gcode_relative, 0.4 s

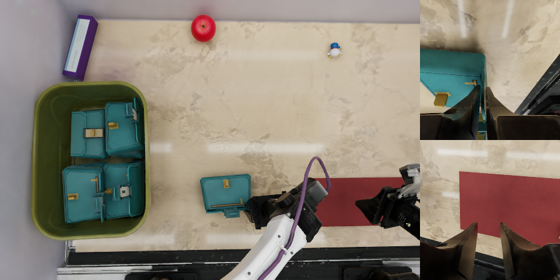R 229 -234 121, 50 29 -82, 7 -95 -29, 32. L 211 63 67, -3 9 -100, -100 -7 3, 3. Camera 307 199 870, 12 -4 -99, -1 -100 4

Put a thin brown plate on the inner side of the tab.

T1 G91 G1 X2.4 Y-44.7 Z-3.7 A-3.9 B9.2 C-13.1 S31.8
T2 G91 G1 X-17.1 Y3.9 Z0.0 A-0.3 B-0.8 C-16.4 S0.0
